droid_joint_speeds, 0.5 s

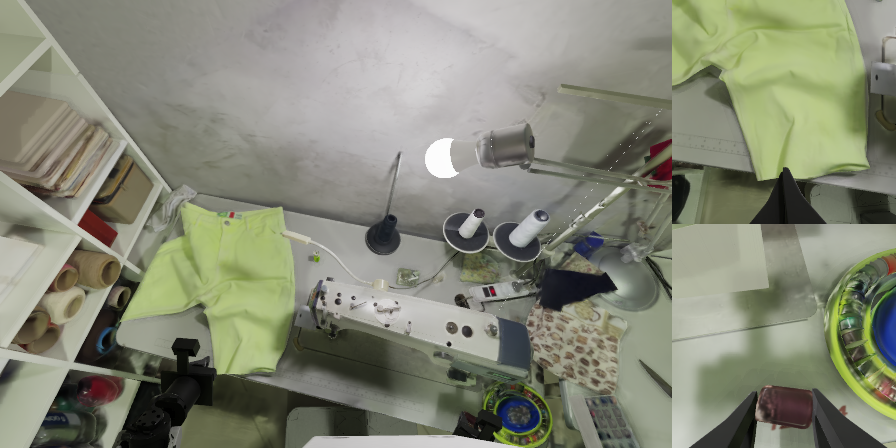R joints 32 -39 44 94 -51 25 -49, 146 -268 44, 65 -28 -70, -41 -91 -1, 32. L joints -48 13 12 -116 10 29 12, 263 347 195, 65 -6 -76, -9 -100 1, 0. Torso joints -45. Base. Head 0 60. Camera 161 59 990, 50 0 -87, -1 -100 0

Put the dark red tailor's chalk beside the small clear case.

[0.00, -0.11, 0.04, 0.14, 0.03, -0.12, 0.04, 0.69, 0.00, 0.00, 0.00, 0.00, 0.00, 0.00, 0.00, 1.00, 0.000, 0.000, 0.000, 0.000, 0.00, 0.00]
